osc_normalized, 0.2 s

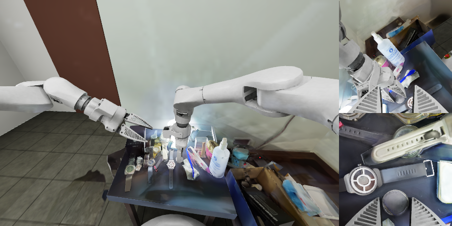R 509 -34 18, -1 0 -100, 97 -24 0, 46. L 438 122 262, 0 -82 -57, -82 33 -47, 50. Base. Camera 42 26 618, 84 0 -54, 0 -100 0

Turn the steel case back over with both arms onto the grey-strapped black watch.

[0.009, -0.010, -0.006, 0.003, -0.013, -0.001, 0.23, 0.000, 0.000, 0.000, 0.000, 0.000, 0.000, 0.14, 0.000, 0.000, 0.000]
